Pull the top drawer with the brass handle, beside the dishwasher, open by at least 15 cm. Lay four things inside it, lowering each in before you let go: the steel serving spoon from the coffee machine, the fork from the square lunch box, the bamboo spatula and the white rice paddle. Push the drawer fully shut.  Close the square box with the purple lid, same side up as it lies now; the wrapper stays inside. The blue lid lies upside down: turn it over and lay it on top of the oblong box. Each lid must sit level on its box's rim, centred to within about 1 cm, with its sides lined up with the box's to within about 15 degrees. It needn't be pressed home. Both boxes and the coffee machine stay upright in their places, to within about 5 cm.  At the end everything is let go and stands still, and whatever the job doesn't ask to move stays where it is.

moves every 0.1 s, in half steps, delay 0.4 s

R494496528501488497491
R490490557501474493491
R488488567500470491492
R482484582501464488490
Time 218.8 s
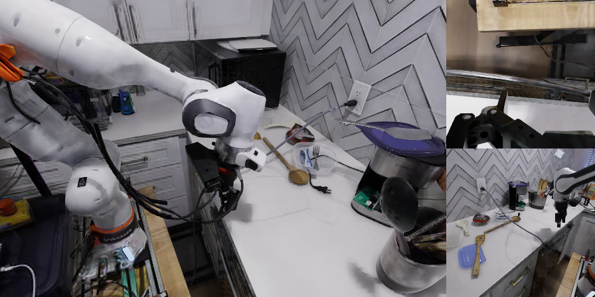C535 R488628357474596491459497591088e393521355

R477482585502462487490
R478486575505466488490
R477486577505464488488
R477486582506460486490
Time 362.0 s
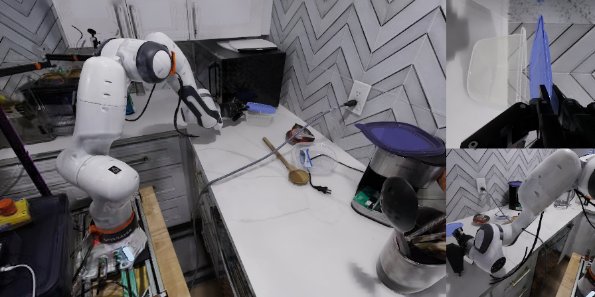C535 R530624517590510543509401505009e435538410

R500500500500500500512
hold
hold
hold
hold
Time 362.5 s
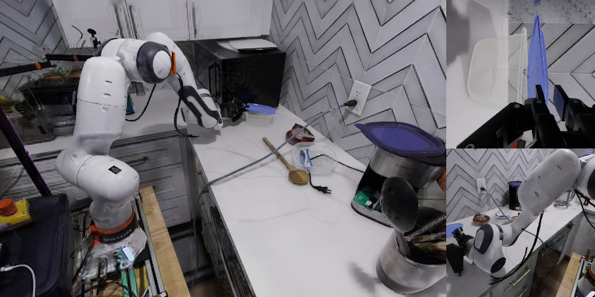C535 R530624517590510543509401505022e435538410

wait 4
R485500492498500505500
R472500485497500508500
R458500477495500512500
R449498468493500517500
R443492456493502522500
R442484449494502523500
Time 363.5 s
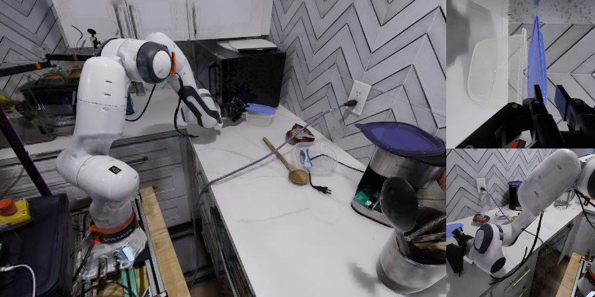C535 R530624518590510543509401505021e435538410

R460466442507504530505
R481452438517508536505
R501442434529510541508
R512438433535512545500
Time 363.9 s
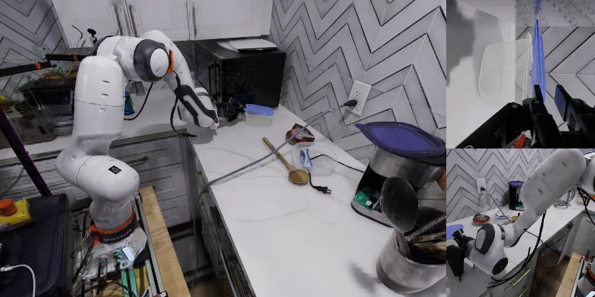C535 R524624516589517543517401505021e433535407

R517440434537514544507
R517444437539516545500
R518450439538518543505
R518456443538522543500
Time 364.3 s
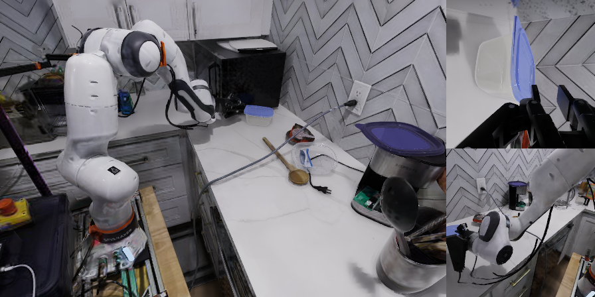C535 R524617511587526543532406493030e431530399

R524462447537526544500
R528466449536528542500
R533470456535530540500
R538472460531532538500
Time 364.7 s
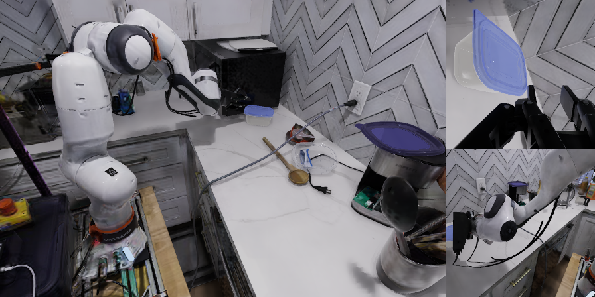C535 R529609503584535541548417473036e430527392

R540476463528532537500
R540476465527532538500
R541478467526532536500
R543476466526532536500
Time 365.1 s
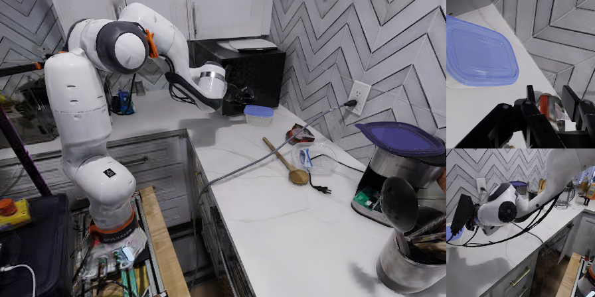C535 R535605497583543534555431453036e429525389

R544476468528532535500
R547478469527534533500
R549478465525534534500
R551480464524536533500
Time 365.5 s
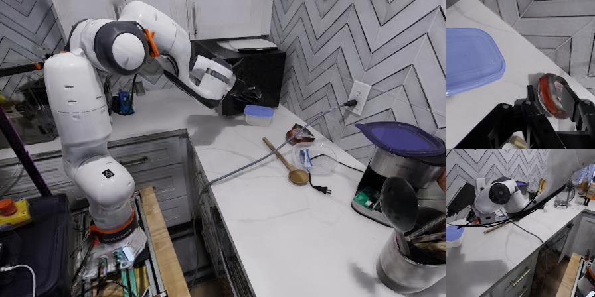C535 R542602490580556524554451432036e430525387

R552480461524536533500
R552480461524536533500
R552478457524536533500
R550476453524538533500
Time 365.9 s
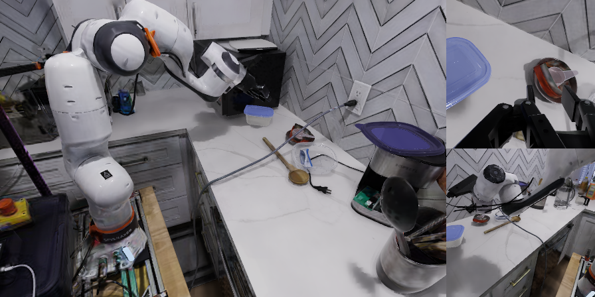C535 R549599484573566518547471416036e432525387

R549474447526538532500
R547472444526538532500
R546470437526536527500
R543468432525534525500
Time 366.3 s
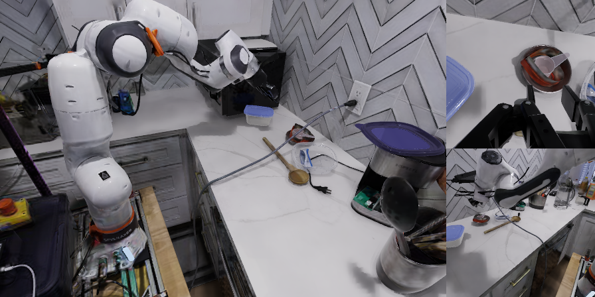C535 R556597477566574513534486407036e433526386

R534472444520526521500
R527472440518522518500
R522470434517520516500
R521468424517522516500
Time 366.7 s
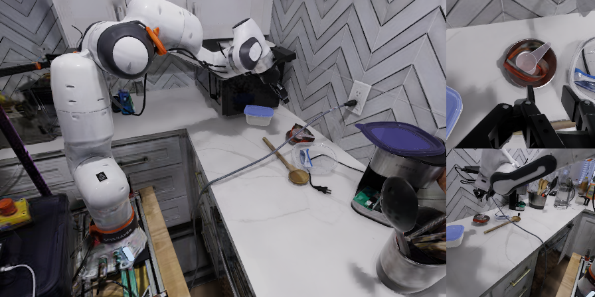C535 R564593465556582510512504401036e436526385

R513470439513516511500
R509466435515516510500
R505464432515516510500
R506462420515518512500
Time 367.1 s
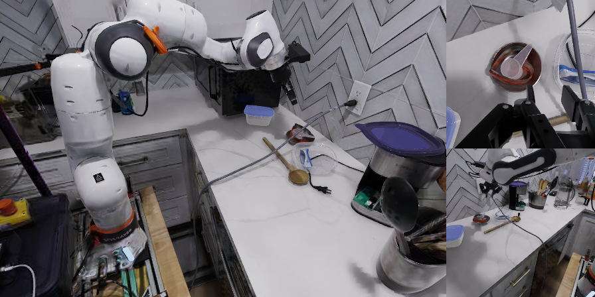C535 R569590456551585509500511401036e437526384

R503464433514516509500
R504462430514516509500
R503464428515516510500
R506462420517518511500
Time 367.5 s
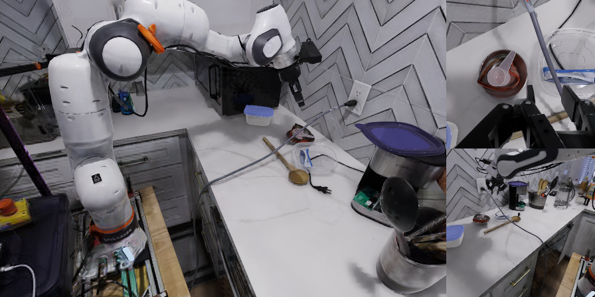C535 R572587445548587509488516402036e437526381

R506466434516516510500
R507464431515516508500
R507464431516516510500
R507462424517518511500
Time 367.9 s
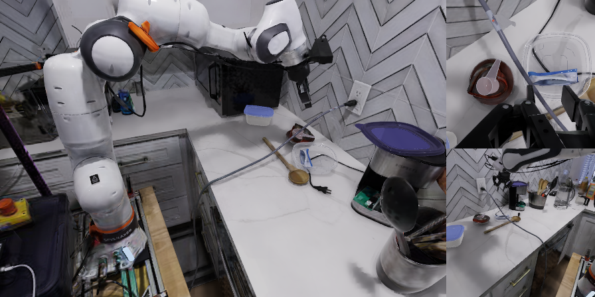C535 R575583434546588509478521405036e436525378

R506466438515514508500
R507464435515514508500
R508464433516516510500
R510460425517518511500
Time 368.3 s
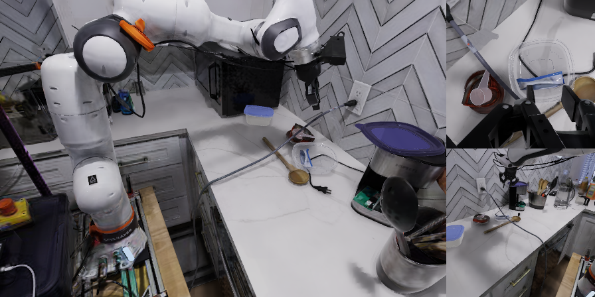C535 R577580422543590509467525409036e436524376

R510464438515516508500
R515464438515516508500
R517466437517518507500
R522464430518520509500
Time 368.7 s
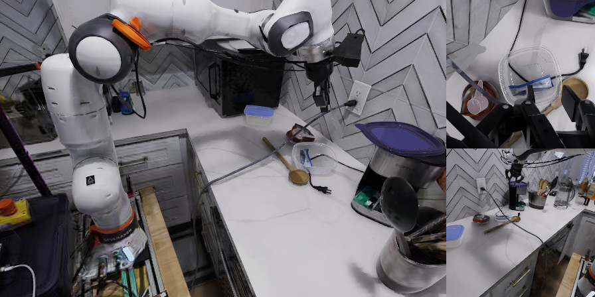C535 R579576409540591510456529415036e437524374

R521470441515518508500
R524470438515518508500
R527472439517520507500
R531470430518524509500
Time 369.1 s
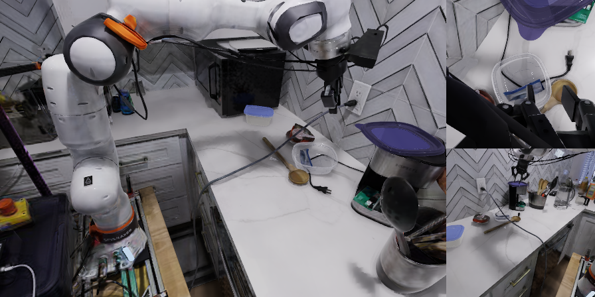C535 R580572399538592511448531420036e438525372

R528474442517520507500
R534482439517522507500
R540492438517524507500
R544500434517526507500
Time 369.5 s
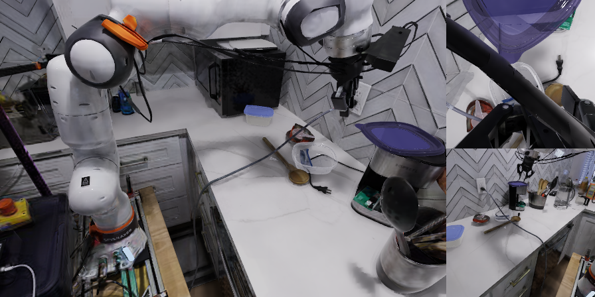C535 R583569387536593513440533428036e441526371

R541500445514522506500
R540504456514520504500
R537506467513518502500
R534506475512516501500
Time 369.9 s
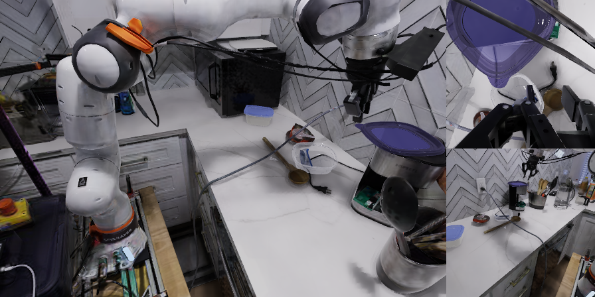C535 R587568374533593515429535439036e447528369

R530506480510514502500
R526502484510512502500
R523498488509510500500
R519496490509508500500
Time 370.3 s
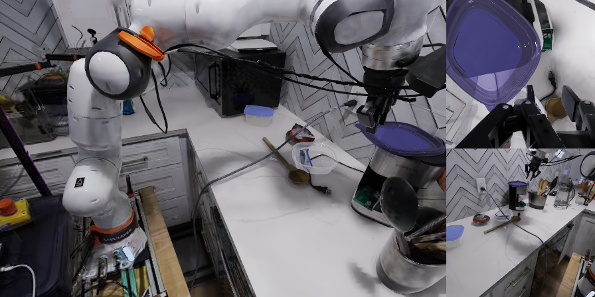C535 R591571367532593515423535447036e452531368

R518494491509506500500
R516494492509506500500
R516494492508506498500
R513494495508506498500
